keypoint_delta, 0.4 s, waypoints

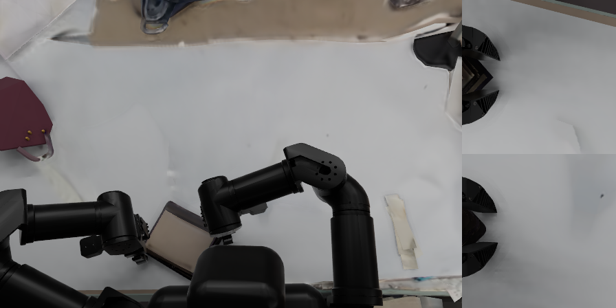R -41 1187 317, 1 100 0, 29 -1 -96, 41. L -291 1187 262, -2 100 -1, -27 0 96, 41. Camera 1198, -2 90 44, 100 2 0

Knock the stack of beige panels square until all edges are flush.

R493500500502500496499500505 L503501501498500504501500495
